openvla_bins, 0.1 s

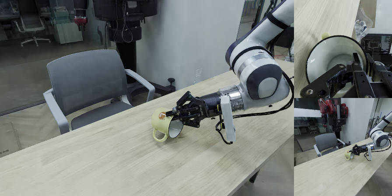R 78 60 621, -94 27 19, -33 -85 -42, 12. Camera 473, -1 -86 -50

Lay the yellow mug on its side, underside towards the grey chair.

128 130 129 127 129 131 0
